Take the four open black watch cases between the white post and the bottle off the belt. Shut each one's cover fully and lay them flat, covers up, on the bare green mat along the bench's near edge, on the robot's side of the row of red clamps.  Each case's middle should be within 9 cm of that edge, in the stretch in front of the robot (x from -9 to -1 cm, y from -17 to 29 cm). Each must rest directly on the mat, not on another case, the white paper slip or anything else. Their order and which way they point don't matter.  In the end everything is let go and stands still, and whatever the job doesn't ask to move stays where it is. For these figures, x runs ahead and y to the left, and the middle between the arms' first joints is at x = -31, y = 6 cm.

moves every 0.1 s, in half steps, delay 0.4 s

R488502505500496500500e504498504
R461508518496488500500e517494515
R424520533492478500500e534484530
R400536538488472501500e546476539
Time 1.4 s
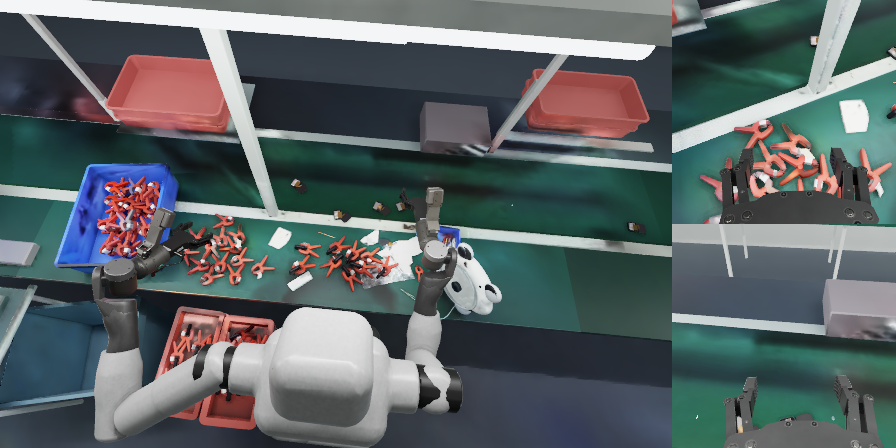C566 R573726382498526596600497503073e571753253 L403729346539558572588499453073e383713222

R394558537482470497500e557468547
R406580530474472494500e563458550
R431600520469476490500e567450550
R467616512465482488500e567444544
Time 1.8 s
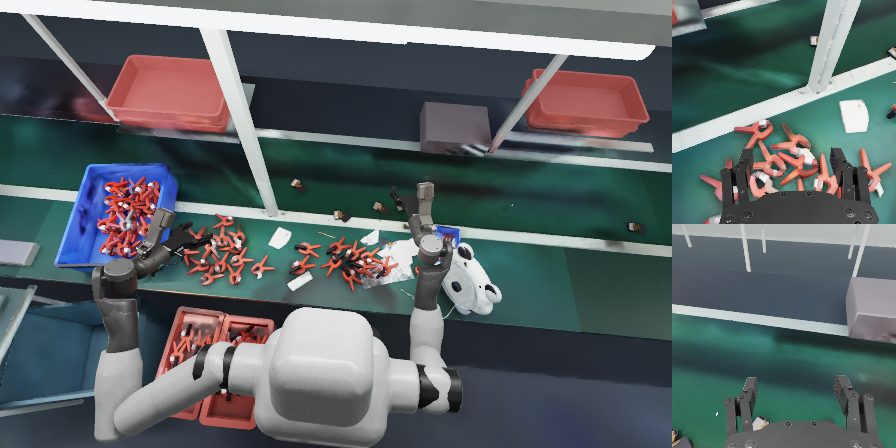C566 R561729386487530595599498514073e575751257 L403729346539558572588499453073e383713222

R508620504463492486500e562442538
R542610497467500486500e554444531
R558594494471504488500e545452521
R560572494477506489500e533462514
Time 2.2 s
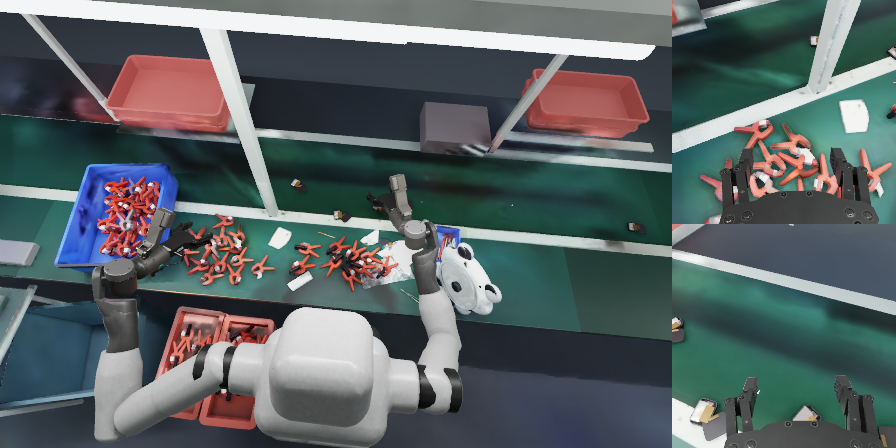C566 R544746391471548583594500533073e587743266 L403729346539558572588499453073e383713222

R542540497488504493500e521476509
R520516499496502496500e508490504
R504504500
hold
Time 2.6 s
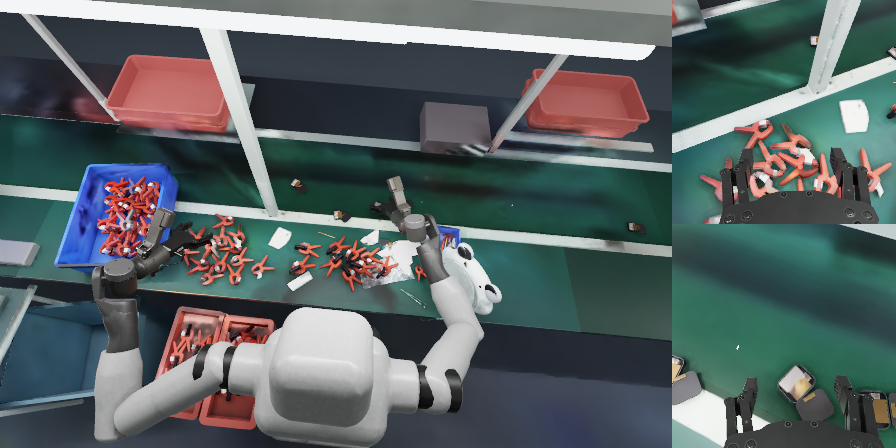C566 R551767391475567569594501533073e598733271 L403729346539558572588499453073e383713222

hold
hold
R496510498494490498494
R494522496490480497494
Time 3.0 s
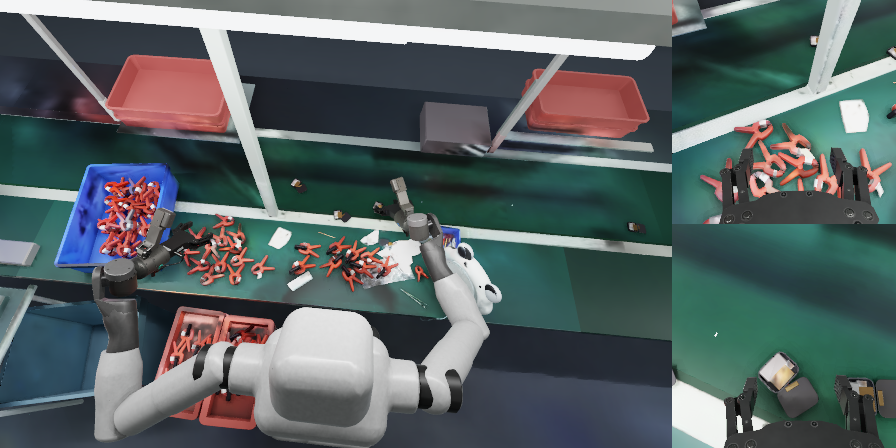C566 R555771390478570567595500532073e600730273 L403729346539558572588499453073e383713222

R502524500488480493500
R502526500488480493500
R502528500494488496500
R506532502
R503522486500500498493
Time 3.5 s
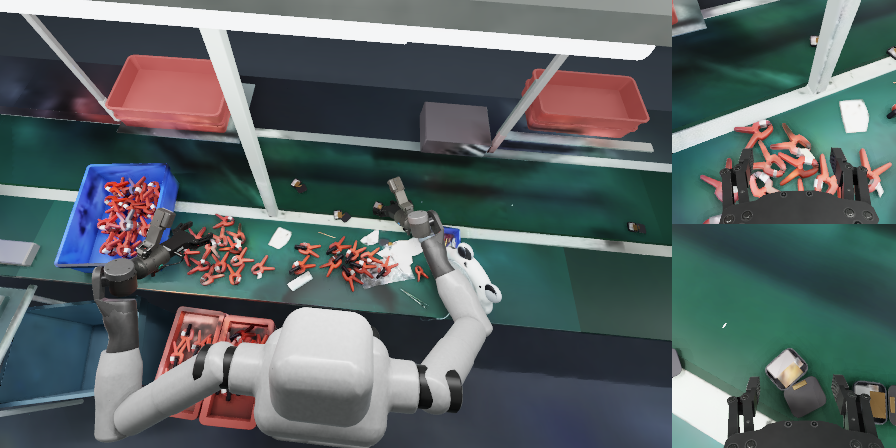C566 R553774390472574561591501541067e601727275 L403729346539558572588499453073e383713222

R501510476500500500493
R499502482500500500464e513494489
R502500494498500500467e508490500
R500502498498498500479
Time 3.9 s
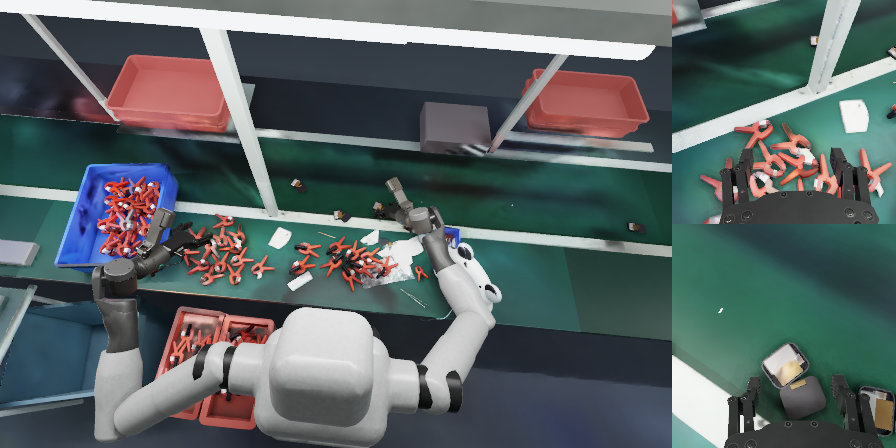C566 R553779390470577557588500547066e602724278 L403729346539558572588499453073e383713222

R502500500500500500491
R502502500500500498491
R500500500500500500491
R500486500
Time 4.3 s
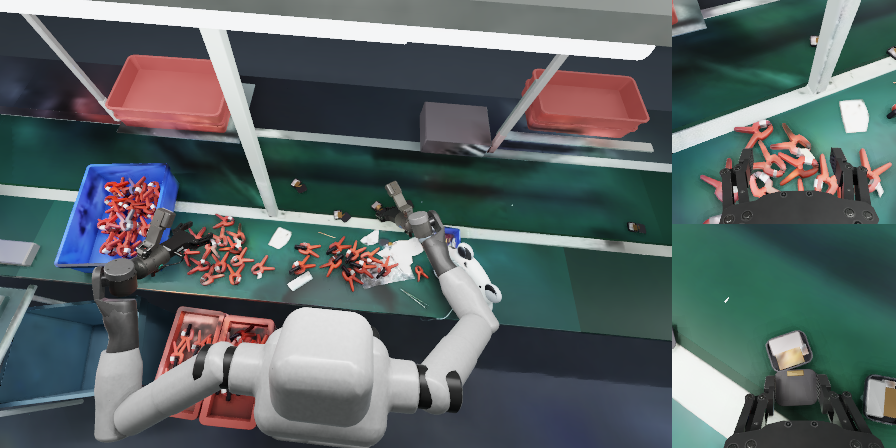C566 R553779387469577556588501547039e603724276 L403729346539558572588499453073e383713222

R500472500
R500444492
R499426484
R500446492
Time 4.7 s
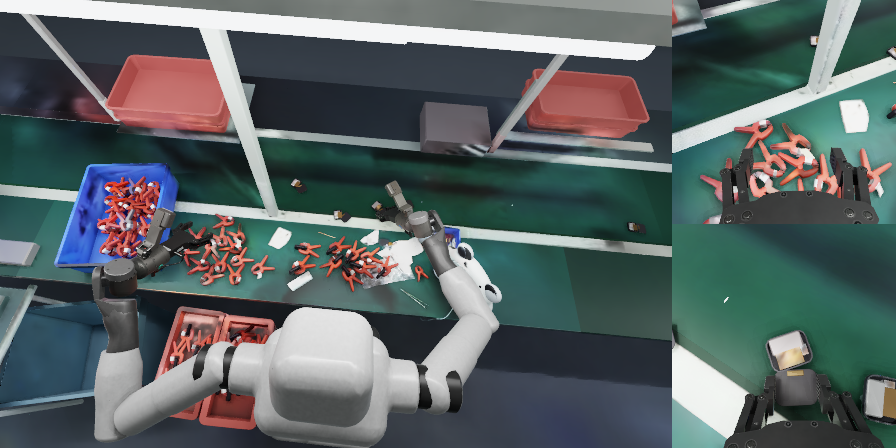C566 R553779387470577556588500547039e603723276 L403729346539558572588499453073e383713222

R500478500
hold
hold
hold
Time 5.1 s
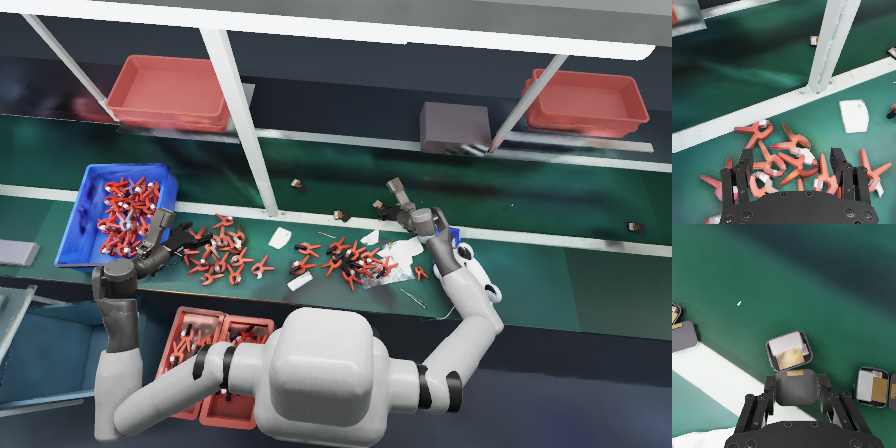C566 R553770384469577556588501547039e606722275 L403729346539558572588499453073e383713222

R503488476498490496490
R503478450496480492490
R504472438497476488490
R502472434497474488490
R502478442496476492490e537446482
R503480444496478492490e535444482
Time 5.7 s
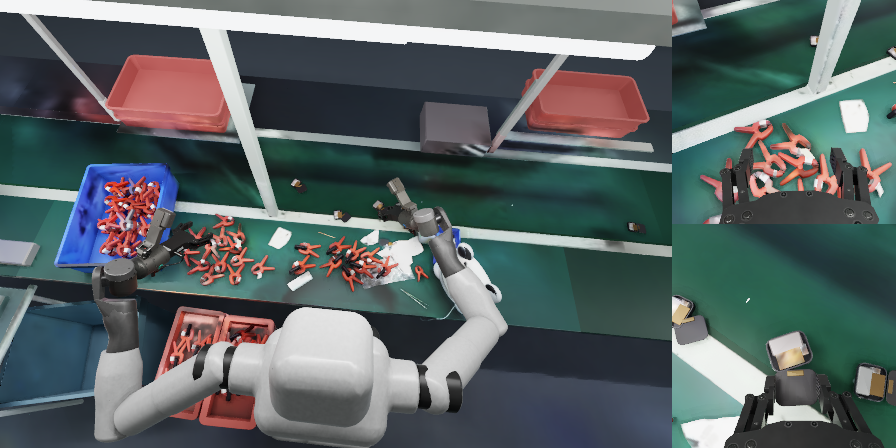C566 R553767381468578553586500552038e608719274 L403729346539558572588499453073e383713222

R504480436495476490490
R500480442497476490490
R502482442497476490490
R502482436497474490490
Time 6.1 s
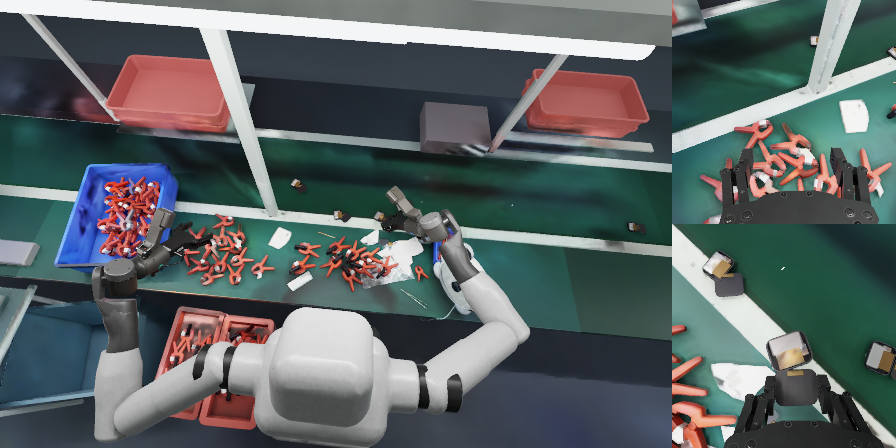C566 R554762368464582545575497566038e616710269 L403729346539558572588499453073e383713222

R502484442498478492490
R502486440498478492490
R502488434497474490490
R502488440498478492490
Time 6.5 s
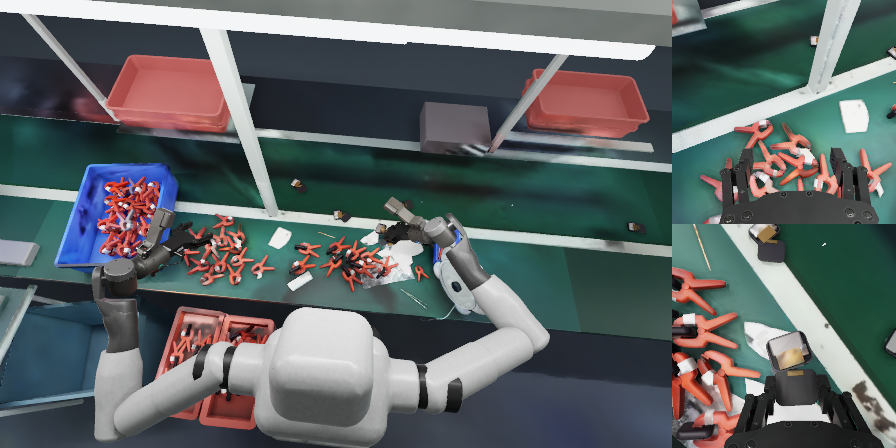C566 R554759355463586536562495578038e621702264 L403729346539558572588499453073e383713222

R502492438498478492490
R504496432497474490490
R502498438498476492490
R504504440500478492490
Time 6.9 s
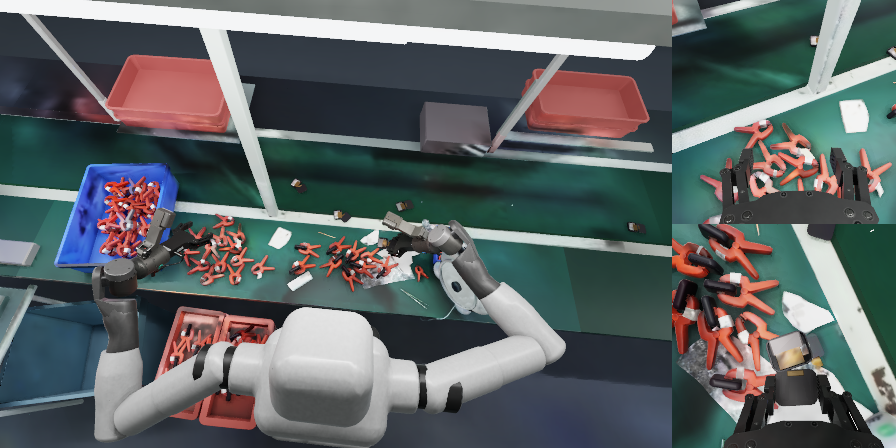C566 R555756342463589527547493588038e624696259 L403729346539558572588499453073e383713222

R508510433499476490490
R506512436498478492490
R506522441498476492490
R508534441497474490490
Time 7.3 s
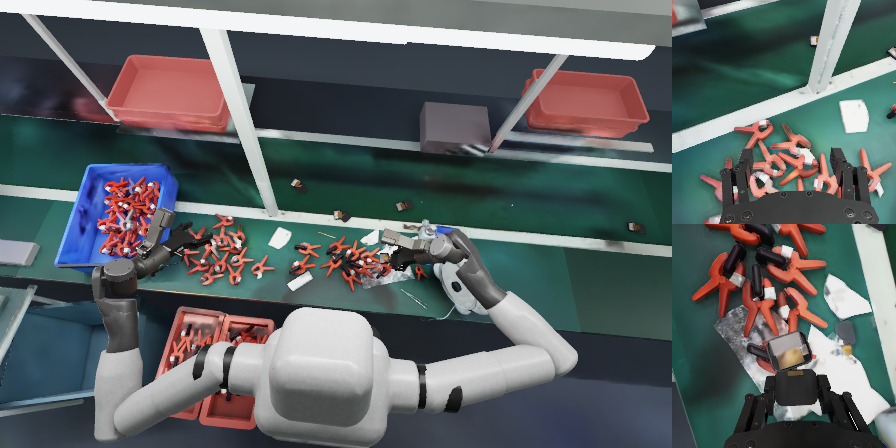C566 R555755329464591519531492595038e627692253 L403729346539558572588499453073e383713222

R509536445498478492490
R509544453498478492490
R513556457497476490490
R506538472496484494490
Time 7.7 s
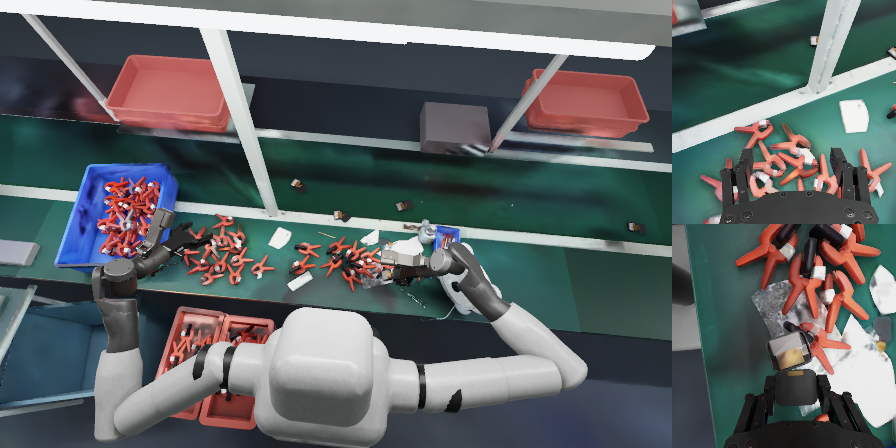C566 R557759316467594513514491599038e628690246 L403729346539558572588499453073e383713222

R507532484496488496490
R510540493500486494490
R512536493503490480490
R510524499506496468490
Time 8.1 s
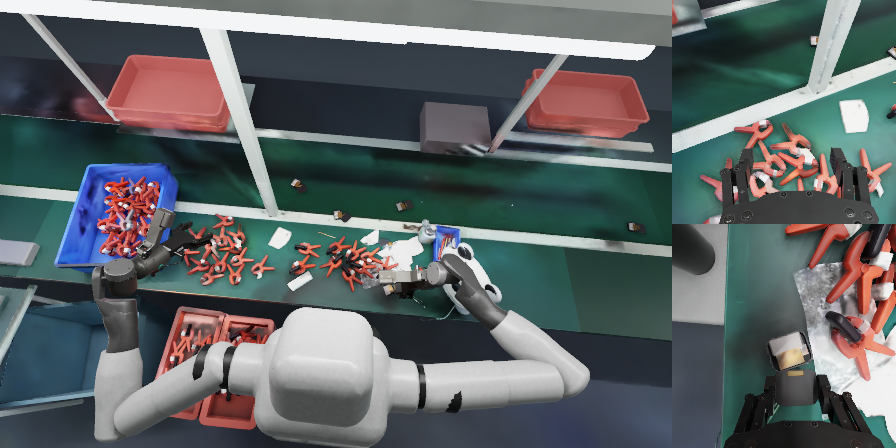C566 R559768308472596507497492600038e628690244 L403729346539558572588499453073e383713222

R498514498508498467490
R496510498508498467490e486502565
R494508496508496465490e479496581
R494506496508496463490
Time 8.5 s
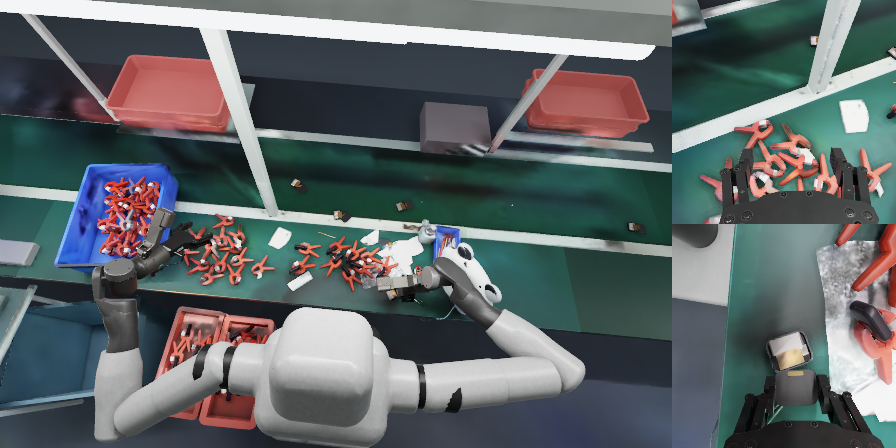C566 R563775307483598507490492599038e628692247 L403729346539558572588499453073e383713222

R492504496505496480514
R492502496500496496512
R500500500500500500509
hold
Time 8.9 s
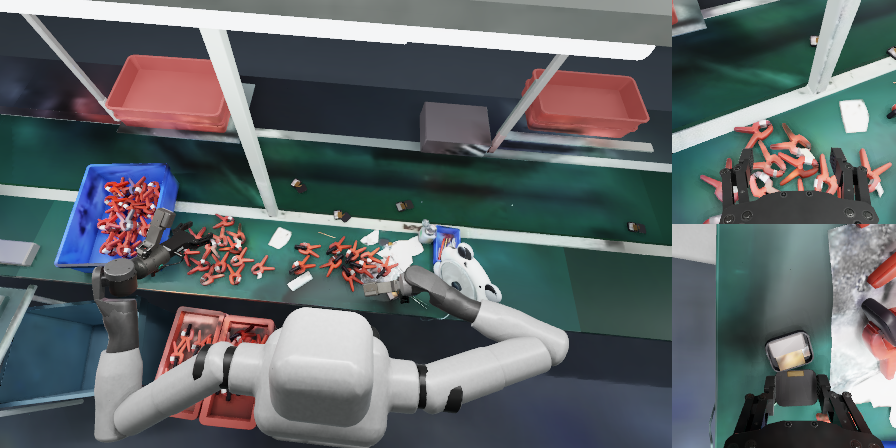C566 R564777307509599513488488599038e625693259 L403729346539558572588499453073e383713222

hold
hold
hold
R516498503498498502500
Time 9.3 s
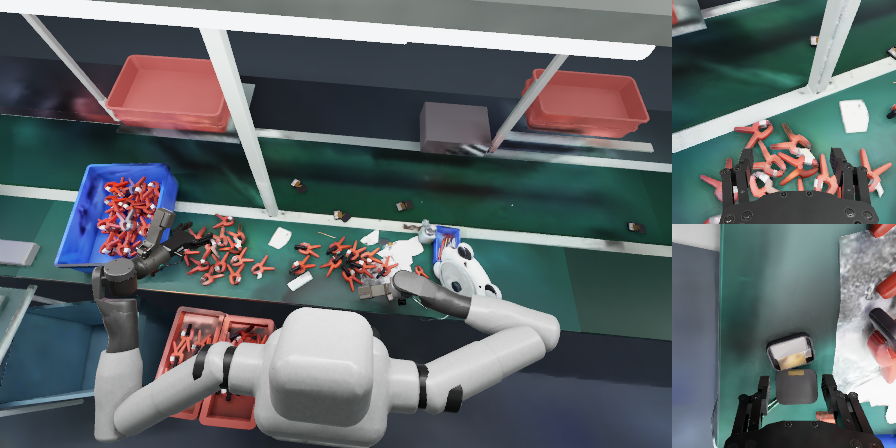C566 R563777306514598514486488598049e623693265 L403729346539558572588499453073e383713222

R532494504498498506500
R537494508498502506500e517474457
R530496504e510474471
R526496504498500502500
R520498501
R512498503
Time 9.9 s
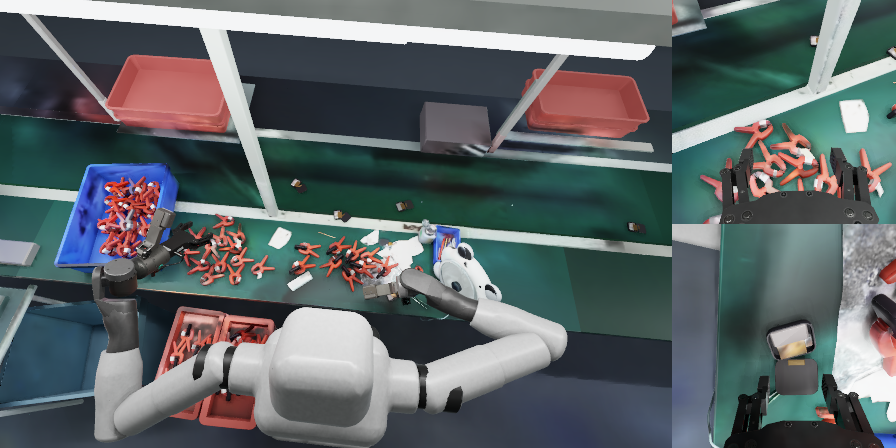C566 R566777307511599513485489598050e625691260 L403729346539558572588499453073e383713222

R502502504495498512460
R498504506489494525460
R505506510489496525473
R505506510489498525492
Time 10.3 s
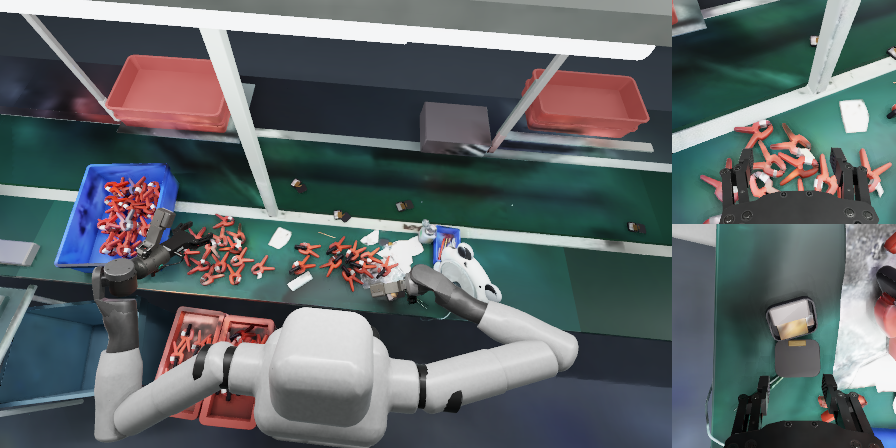C566 R571776307509599512485490598050e626688255 L403729346539558572588499453073e383713222

R504508508489496525500
R507508510489496525500
R504504506493500514500e500492500
R506502504e500490502
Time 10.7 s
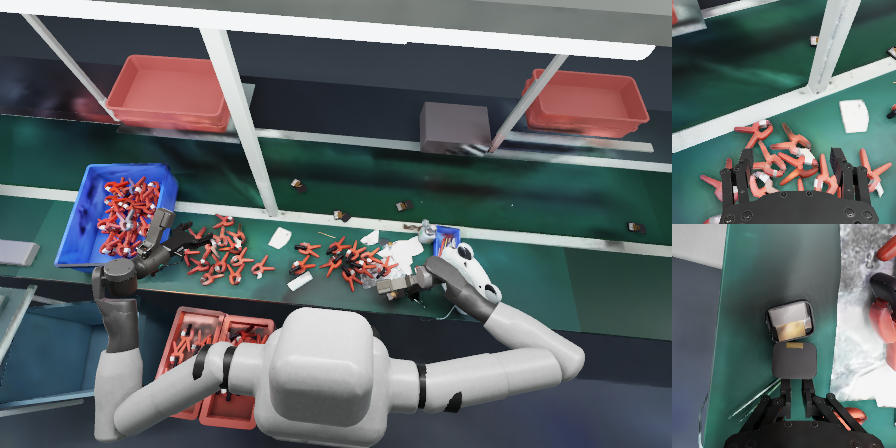C566 R569777308492600505482494598011e627688251 L403729346539558572588499453073e383713222

hold
hold
hold
hold
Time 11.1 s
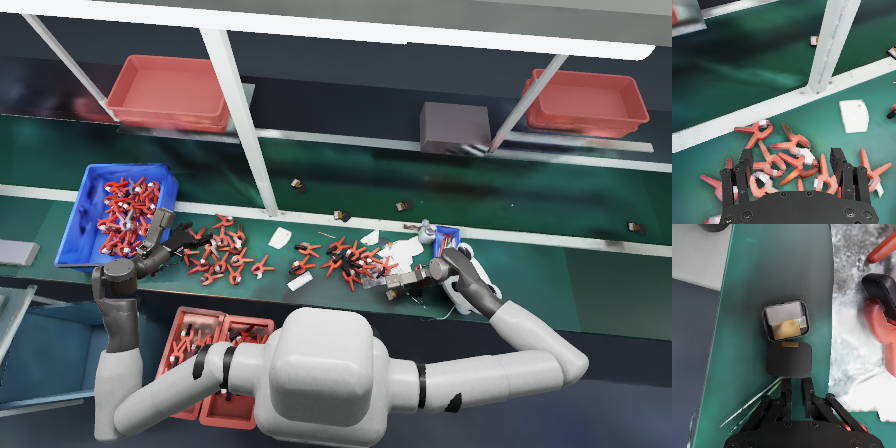C566 R570778309479598499481497598010e628687249 L403729346539558572588499453073e383713222

R492502496
R484504493
R473492490
R469480490
R467478492
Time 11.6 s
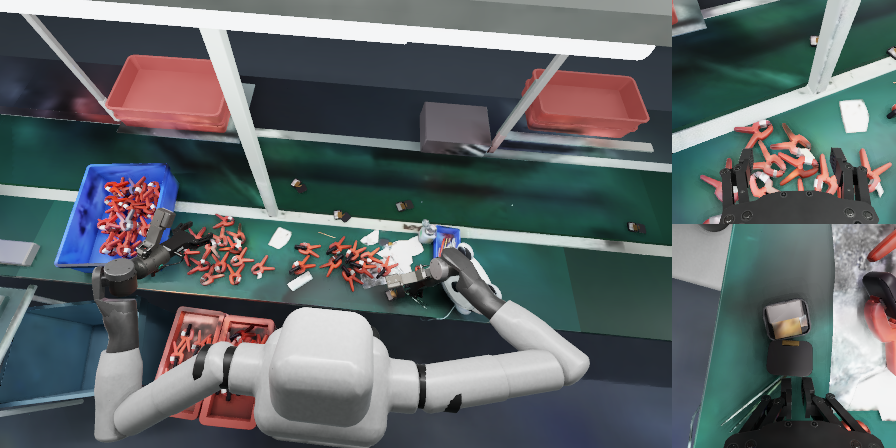C566 R570778309479598499481497598010e628687250 L403729346539558572588499453073e383713222

R470482494
R474492494
R476498495
R476506495
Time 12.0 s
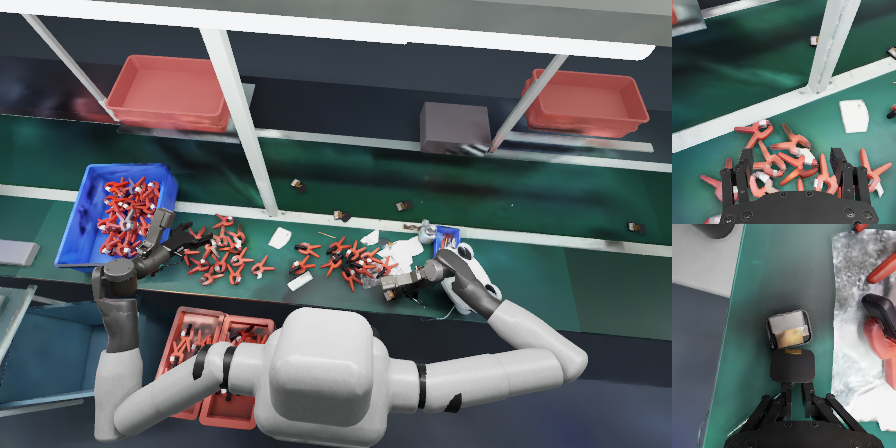C566 R565776307479598498481498598010e627687251 L403729346539558572588499453073e383713222

R478510493
R475510489
R473508488
R477506489
